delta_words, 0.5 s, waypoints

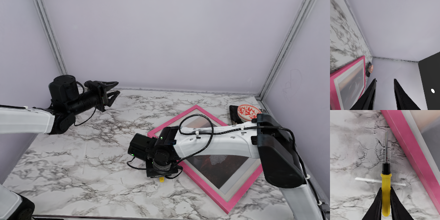R 11 608 366, -2 94 33, 99 -3 15, 16. L -167 394 574, 64 6 76, -4 -99 12, 37. Camera 640, 3 65 76, 100 -4 0

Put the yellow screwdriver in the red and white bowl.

R right 60 up 74 away 43 tipaway 3 cw 1 tipleft 2 close 7 L right 0 open 1
